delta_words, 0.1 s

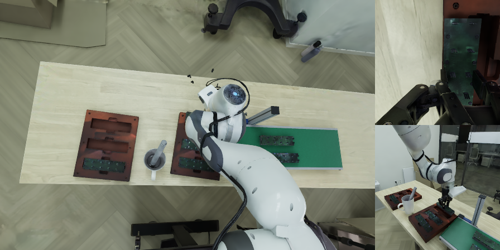R 251 936 227, 1 100 1, -14 1 -99, 39. Camera 1004, 18 96 20, 98 -18 0

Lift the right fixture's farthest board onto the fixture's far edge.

R right 1 up 5 away 2 tipnear 1 close 39
